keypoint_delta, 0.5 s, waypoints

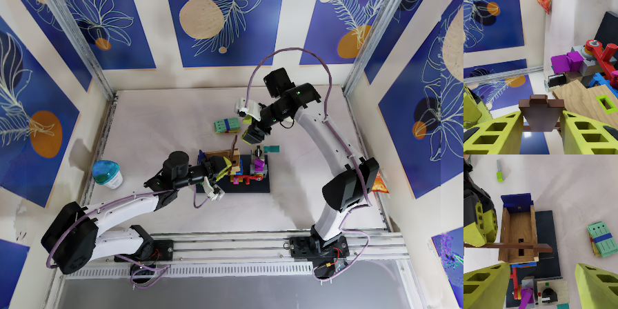R 29 675 489, -67 74 8, 11 -1 99, 56. L -30 758 399, 88 27 39, -28 96 -4, 31. Camera 949, -2 86 51, 100 2 0

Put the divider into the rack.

R500500500501499505499500496 L500487498514452505494511500
